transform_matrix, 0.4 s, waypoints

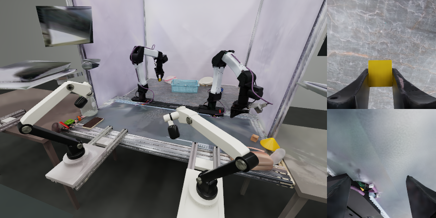R -183 -443 75, 0 -7 -100, -93 36 -3, 68. L 258 221 135, 36 18 -91, 49 -87 2, 24. Camera -1119 -234 550, 85 25 -46, 29 -96 0
right matrix: -0.364 -0.931 0.005 -0.183 -0.929 0.363 -0.072 -0.443 0.065 -0.031 -0.997 0.075; gripper: 0.068
left matrix: 0.795 0.487 0.362 0.258 0.454 -0.873 0.179 0.221 0.403 0.022 -0.915 0.135; gripper: 0.024

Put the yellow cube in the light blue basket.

right matrix: -0.502 -0.830 -0.244 -0.299 -0.764 0.557 -0.326 -0.508 0.407 0.022 -0.913 0.093
left matrix: 0.524 0.550 0.650 0.383 0.328 -0.835 0.442 0.089 0.786 -0.018 -0.618 0.131; gripper: 0.000
